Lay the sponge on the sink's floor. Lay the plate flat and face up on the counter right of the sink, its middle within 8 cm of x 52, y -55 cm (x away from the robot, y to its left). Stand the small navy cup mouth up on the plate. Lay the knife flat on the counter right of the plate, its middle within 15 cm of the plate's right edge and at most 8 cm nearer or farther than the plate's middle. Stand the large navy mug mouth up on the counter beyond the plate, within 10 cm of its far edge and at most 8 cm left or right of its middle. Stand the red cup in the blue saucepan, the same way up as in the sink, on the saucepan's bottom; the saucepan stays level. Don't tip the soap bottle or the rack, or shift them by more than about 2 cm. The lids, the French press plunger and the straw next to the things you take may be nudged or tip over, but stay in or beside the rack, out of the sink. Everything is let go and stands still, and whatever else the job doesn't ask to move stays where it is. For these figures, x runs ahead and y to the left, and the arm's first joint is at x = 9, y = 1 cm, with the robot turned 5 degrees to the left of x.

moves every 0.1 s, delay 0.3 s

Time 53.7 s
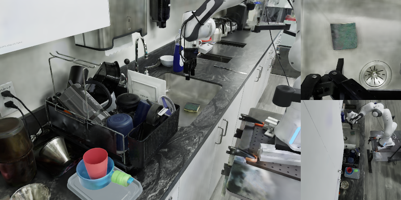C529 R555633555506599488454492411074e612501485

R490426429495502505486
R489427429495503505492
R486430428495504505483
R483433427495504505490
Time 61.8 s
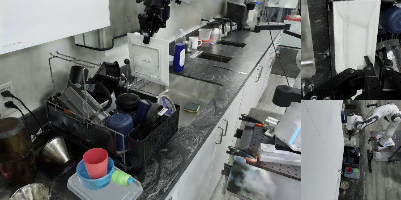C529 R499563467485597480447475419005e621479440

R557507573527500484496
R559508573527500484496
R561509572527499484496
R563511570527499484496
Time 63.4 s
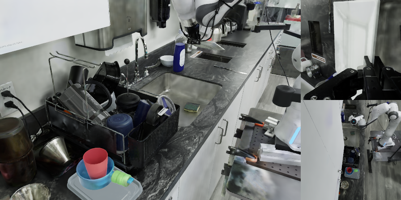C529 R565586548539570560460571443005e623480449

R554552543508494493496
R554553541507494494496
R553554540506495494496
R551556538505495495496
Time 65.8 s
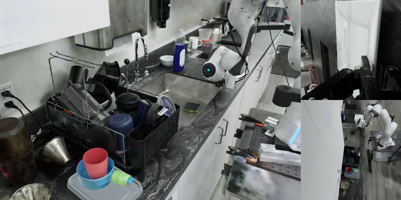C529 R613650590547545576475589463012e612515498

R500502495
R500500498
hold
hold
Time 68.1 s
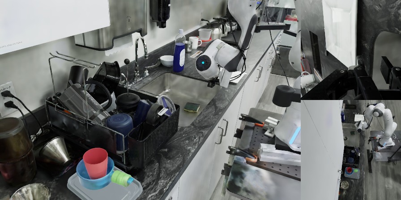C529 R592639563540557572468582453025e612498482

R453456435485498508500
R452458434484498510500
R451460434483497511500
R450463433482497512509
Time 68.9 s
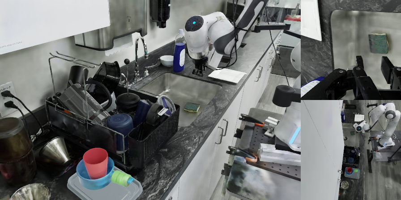C529 R564616527526581553455558433031e621481452

R448471432477495518509
R447472432477495519516
R446473432476495520508
R446473432476495520516
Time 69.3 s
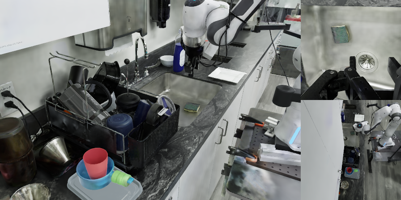C529 R547607504509595531448531421053e628478438

R446474432476495520509
R444476432476495520521
R441478431477496520513
R438487431479496518511
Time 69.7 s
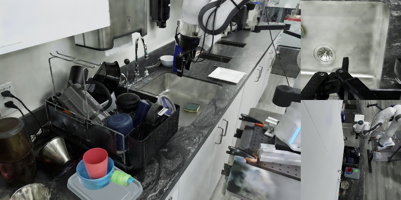C529 R533600483490599508447501415071e632477432

R436495431481496516500
R438510437486497512500
R440523443489497508500
R446535455493498505500
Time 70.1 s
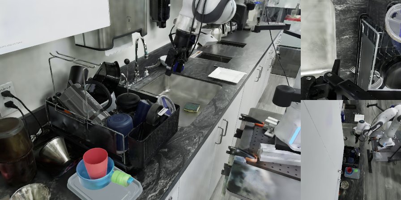C529 R521595464474596489450477416084e633477431

R450542464495498503500
R458541476496499502500
R463538483496499502500
R467533487496500502500
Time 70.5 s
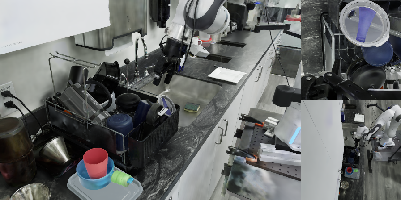C529 R508602447467593481454467418084e624479435

R469530488497500502500
R472526489497499502500
R474522489498499502500
R477515491498499502500
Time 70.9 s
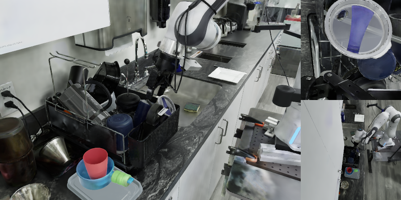C529 R503612444468592480454466418084e613481440

R480509493498499502500
R482505494498499502500
R484503495498499503500
R485503495498500502500
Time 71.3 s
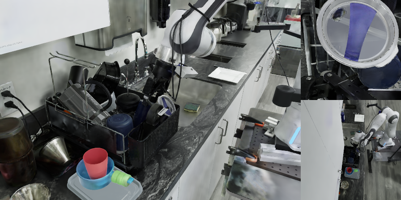C529 R501617443468592479454466418084e608483442

R485504495
R487504495
R490504497
R495503500
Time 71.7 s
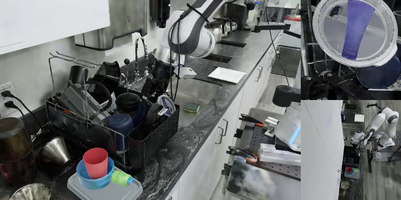C529 R499616442467592479454465418084e607484442

R498501502
R500499502
R502498501
R502498500
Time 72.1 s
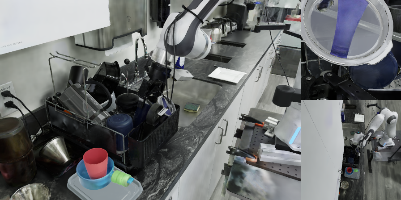C529 R496618441466591477455463419084e604485443

R502498499
R502498500
R502498500
R502498500
R502498500
R502498500
R502498500500500500460
R503499500500500500460
R503499500500500500460
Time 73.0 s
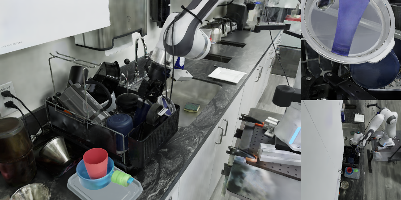C529 R496618441466591477455463419084e604485443

R503500500500500500460
R503500500500500500460
R503500500500499500460
R503500500500499500460
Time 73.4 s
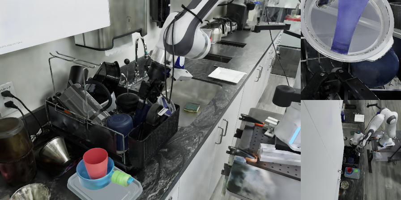C529 R496617442466591478455463419063e604485443

R502500500
hold
hold
hold
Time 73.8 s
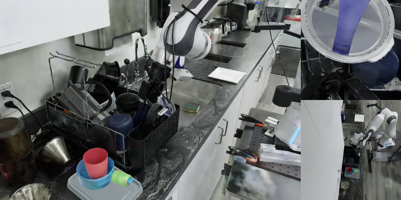C529 R496617442466591478455463419063e605485443

R498495498499499499490
R496489497497499498490
R494474495497498498490
R491460495496499498490
R490443497499500499490
R492432499502502501490
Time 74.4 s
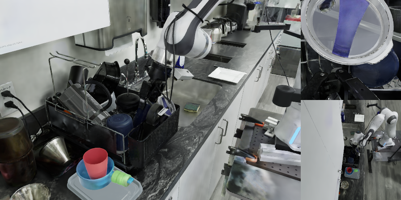C529 R497617440467591476456462418063e607484442

R494424502503503501490
R495420504503503501490
R497428512502502500490
R498438520502500499490
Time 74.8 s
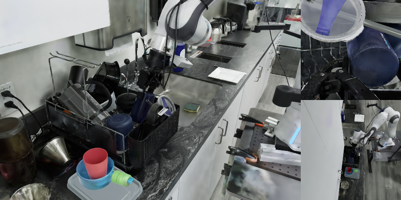C529 R495603439467591475458462418063e613482439

R505457535503495499490
R510471547504492499490
R519489563506485499490
R526500574508480499490
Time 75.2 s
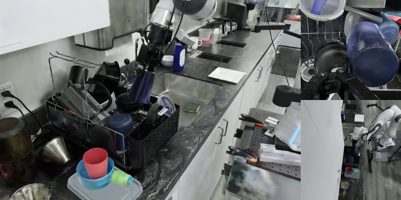C529 R496582442466591476459463417063e625478435

R531507581509477499490
R534511583509475499490
R535512582509474499490
R534514581509474499490
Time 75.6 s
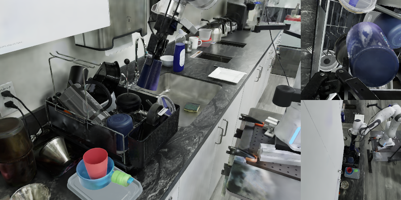C529 R504581461470592476475468409063e628478437

R533516582509474499490
R531516583509474499490
R530516585509474499490
R529516586509474498490
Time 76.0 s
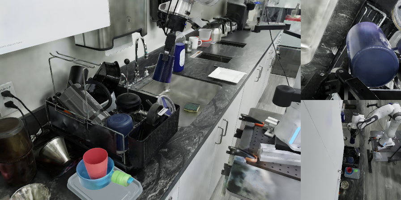C529 R518585484475594477500476403063e628478441

R529516587509474498490
R530517588509473497490
R530518589510474496490
R531519590511474494490
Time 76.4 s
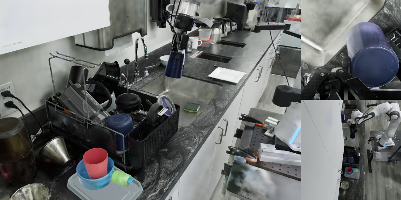C529 R530590507480596479525485404063e626479447

R531520590513475492490
R531521590515476489490
R530523589517478486490
R529524590520479484490
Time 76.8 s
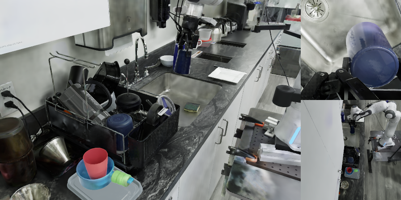C529 R542596530487598485549494413063e621482455

R527526590524481481490
R525527588527483479490
R523527584530485477490
R519526579533488476490
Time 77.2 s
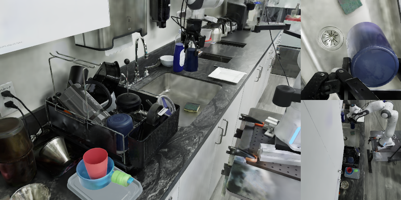C529 R553601550501600499564498424063e617485462

R514525572536491475490
R510524567537493475490
R507523563538494475490
R505522562540495475490
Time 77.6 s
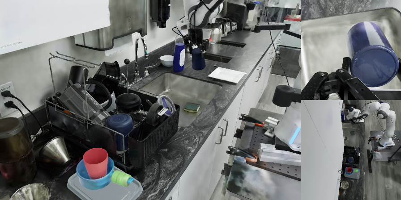C529 R565609571523593528576501435063e610490468

R504521563541494475490
R503520564542494474490
R503521564542494473490
R501521565543493472490
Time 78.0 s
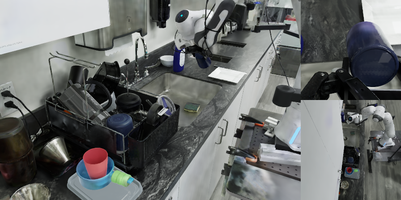C529 R574618586545566560580500440063e594502470

R497529562540492475490
R493537558537491477490
R488543549529491483490
R484545542522491488490
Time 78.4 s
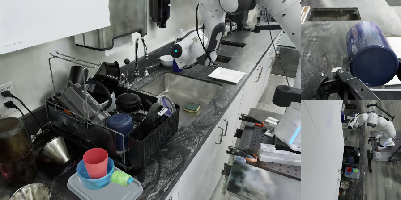C529 R582626599557528577581498441063e578523472

R482536533515492493490
R482525527511493496490
R484512522508495499490
R485503517507496500490
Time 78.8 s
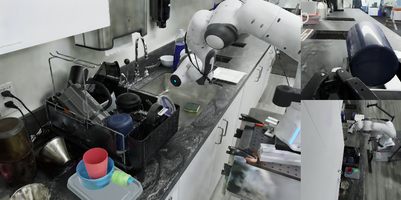C529 R584640607557503582582497443063e570547476

R487498513506496501490
R489498510505497501490
R490499509505497500490
R491499508505497500490
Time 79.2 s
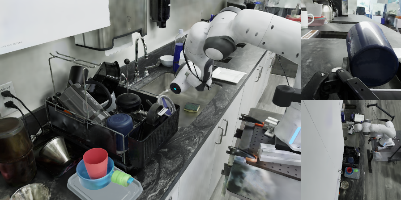C529 R583643610555500583583497445063e570556478

R492501507504497500490
R494502506503497500490
R496501504502498500490
R498499503
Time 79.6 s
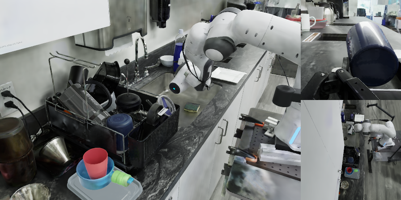C529 R581643612555498584584499445063e570557478

R499498501
R500498500
hold
hold
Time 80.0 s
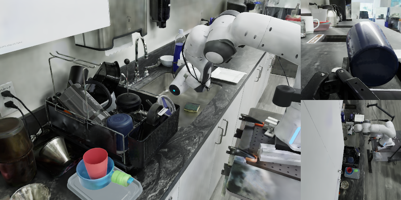C529 R580644613553497585585500447063e570559479

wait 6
R501503498
R501507498
R501513497
R500519497
R500522497
R500522498499500501490
R499517500
R498512501
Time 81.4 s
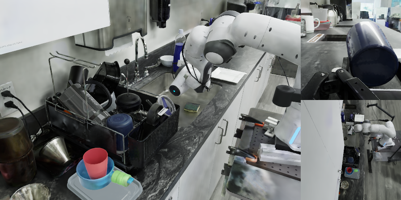C529 R580646612553497585585500447063e570560479

R498509502500500501520
R498507502500500501520
R498507502500500501520
R499509501500500501513
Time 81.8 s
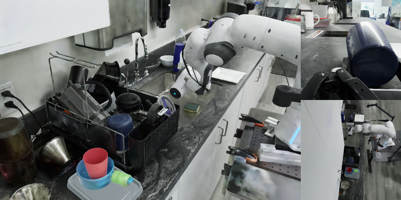C529 R580648612553497585585499447063e570561479

R500509500
R500509499
R500506499
R500503499
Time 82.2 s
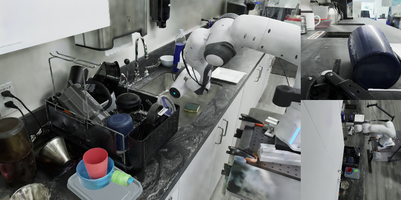C529 R580648612552497585585500448083e571562479

hold
hold
R501499499
R501499499
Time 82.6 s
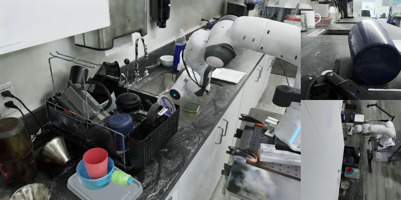C529 R580650612552497585585500448083e571564480

R501499499
R501499499
hold
hold
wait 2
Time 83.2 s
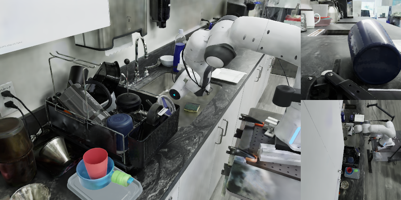C529 R580650612553497585585501447083e571562480

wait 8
R501499499497500501500
R501498499494500503500
R502498500486500508500
R502499502478500512500
R504499504468500518500
R506499505462500522500
R508499504459500524500
R507499502458500525500
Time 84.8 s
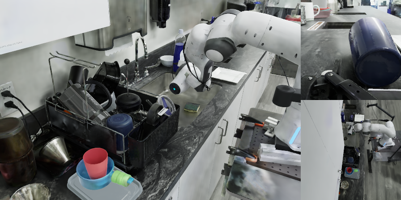C529 R580650614552514584585501448083e574553483

R505500500460499524500
R501502498463497522500
R499504497466496521500
R497507496468496520500
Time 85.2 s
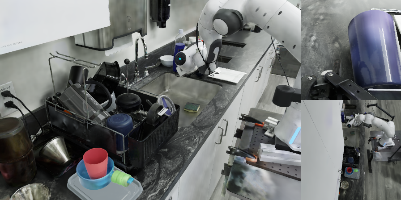C529 R583649617545558568583500445083e588535493

R496508498469496520500
R497509501468496520500
R499509503467497520500
R499510506466497521500
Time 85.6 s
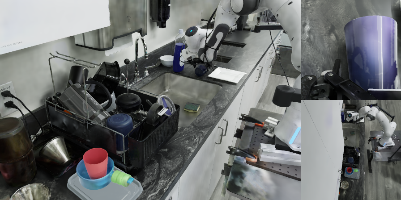C529 R584648617529585543584500445083e608527503

R497514509470498520500
R495520511473498518500
R494525510481498514500
R493527509486499510500
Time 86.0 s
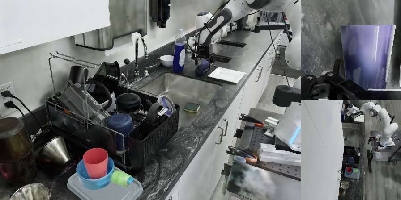C529 R585644617509599511584498446083e622530509

R493526507492499506500
R493523506496499504500
R494519504
R496517502
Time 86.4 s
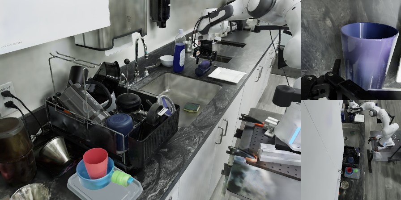C529 R585645618498600495585499447083e626541514

R498516501
R499514502
R499509503
R499503503
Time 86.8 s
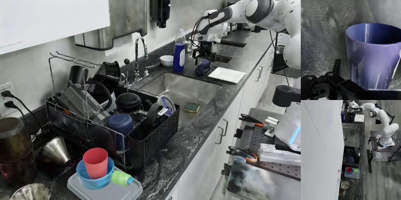C529 R584648618495600493585500447083e626546515

R500499503
R502496502
R503497501
R503498500
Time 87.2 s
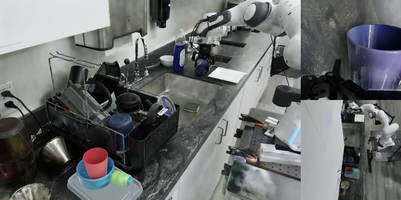C529 R583651619495600493585501448083e625550515

R502499499
R501499498
R501499498
R500499498
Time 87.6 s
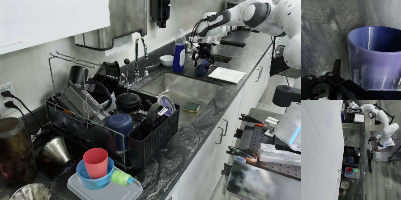C529 R584650620495600493585500447083e625550515

R501499498
R501499498
R501499498500500499460
R501499498500500499460
R500499498500500500460
R500499498500500500460
R500499499500500500460
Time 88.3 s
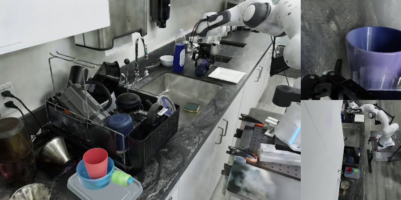C529 R584650620496600493585500448072e625550515

R500499500500501500460
hold
hold
hold
